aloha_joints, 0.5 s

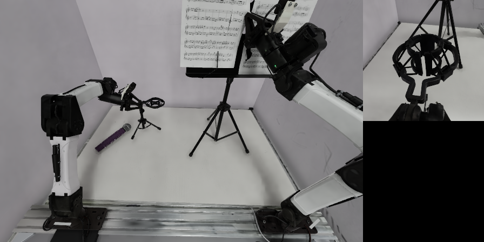R joints 28 85 96 21 -1 4, 386 -195 630, 75 40 52, -50 86 5, 8. L joints -1 126 114 -58 69 67, 471 233 228, 10 -93 -35, -99 -11 2, 34. Camera -169 14 676, 76 -1 -66, 1 -100 2
[-0.018, 2.196, 1.992, -1.008, 1.201, 1.177, 0.37, 0.486, 1.483, 1.675, 0.366, -0.009, 0.069, 0.09]

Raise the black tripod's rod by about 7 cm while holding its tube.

[-0.018, 2.196, 1.992, -1.008, 1.201, 1.177, 0.00, 0.501, 1.470, 1.655, 0.329, 0.064, 0.037, 0.00]
